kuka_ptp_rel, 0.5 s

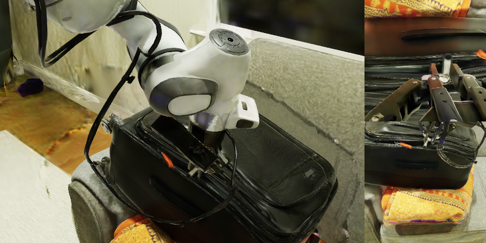R joints -26 28 19 -113 18 143 -28, 640 -35 395, 14 30 -94, -8 95 29, 24. Camera 112 -534 907, 61 63 -48, 72 -69 0

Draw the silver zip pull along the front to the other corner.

PTP_REL {A1 -7.60, A2 8.01, A3 0.35, A4 9.51, A5 2.92, A6 -8.06, A7 -10.24}
GRIP(0.0)
